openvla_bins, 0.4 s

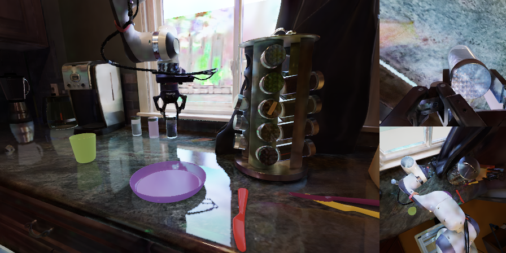R -79 -36 838, 3 97 23, -97 8 -22, 45. Camera 252, -3 -97 -23

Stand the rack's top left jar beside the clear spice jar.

128 128 128 128 128 128 15
